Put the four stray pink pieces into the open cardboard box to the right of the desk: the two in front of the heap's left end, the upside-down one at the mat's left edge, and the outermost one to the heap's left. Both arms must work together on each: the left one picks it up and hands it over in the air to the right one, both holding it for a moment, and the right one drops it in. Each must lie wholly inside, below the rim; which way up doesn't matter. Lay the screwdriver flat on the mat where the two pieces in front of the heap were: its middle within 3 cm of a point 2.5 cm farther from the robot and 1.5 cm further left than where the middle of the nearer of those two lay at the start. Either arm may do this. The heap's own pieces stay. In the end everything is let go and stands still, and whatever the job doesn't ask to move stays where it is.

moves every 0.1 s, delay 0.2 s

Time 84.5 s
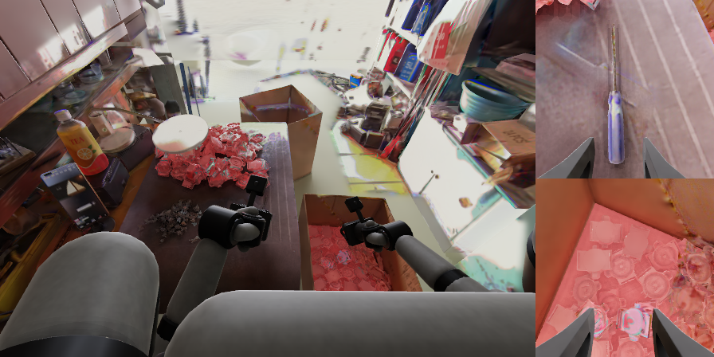C546 R569684365480581555594500534037e588596268 L494641346519578560596500471033e458610244

L503509511
L502509508
L499503506
L499499505
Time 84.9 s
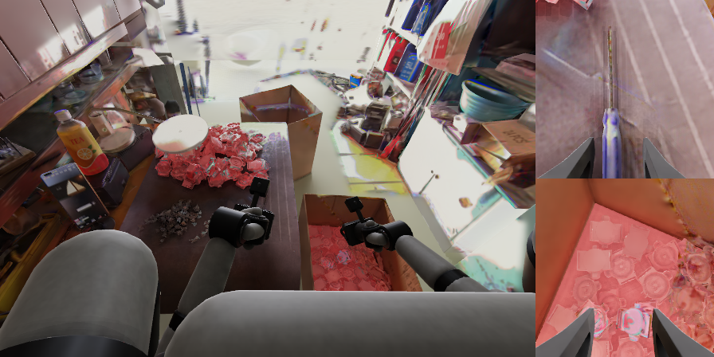C546 R569684365480581555594500534037e588596268 L495645349519578560596500471033e460610245

L498499504501501501467
L498499504501501501467e504500500
L498498504501500500480e505500500
L499499502500499500489
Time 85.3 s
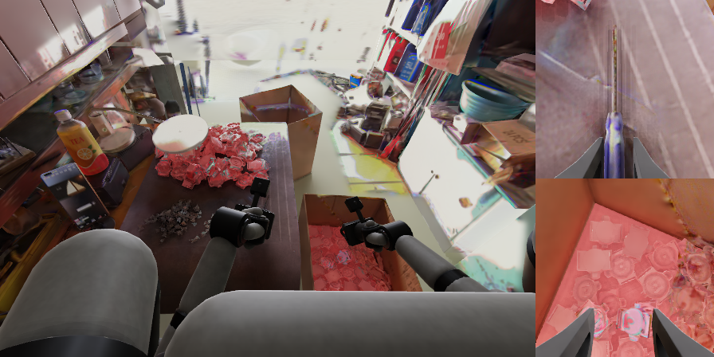C546 R569684365480581555594500534037e588596268 L495645350519577560595500470015e461610246

L499500500500500500489
L498499501500500501489
L498499501
hold
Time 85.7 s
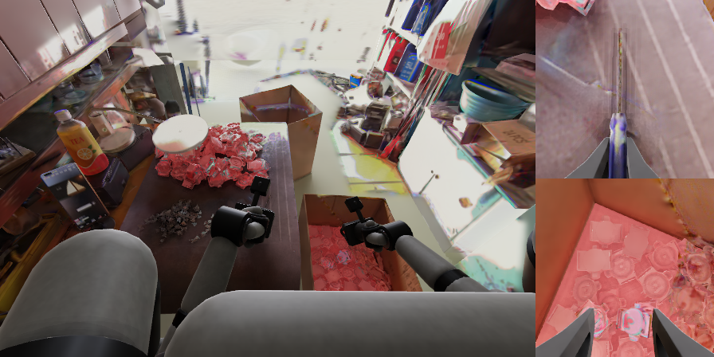C546 R569684365480581555594500534037e588596268 L495645350519577561595500470011e461610246

L499497500
L500495499
L500484497
L500472496
L501469497
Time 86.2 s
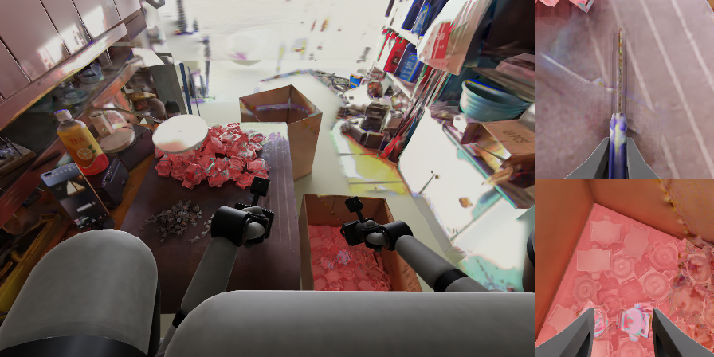C546 R569684365480581555594500534037e588596268 L495645350519578560595500470011e461610246

L501473498
L502483499
L502490500
L502495500
